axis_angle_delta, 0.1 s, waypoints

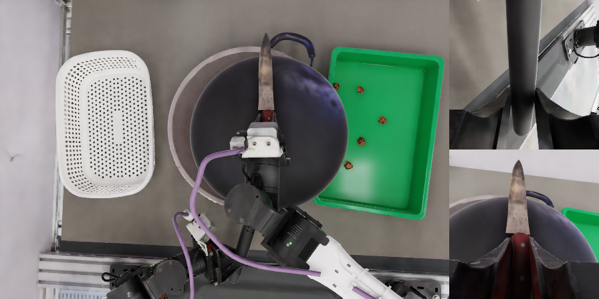R 386 1 235, 98 -2 -21, 1 -99 14, 22. L 91 64 85, 30 -82 -48, -38 -56 73, 28. Camera 301 3 857, 4 12 -99, 2 -99 -12

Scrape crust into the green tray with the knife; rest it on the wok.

right position: 0.3 -0.1 -0.7; rotation: 0.61 0.18 0.77 1.0; gripper: 1.3
left position: 0.0 -0.1 0.0; rotation: 0.06 -0.04 -1.00 0.4; gripper: 0.0
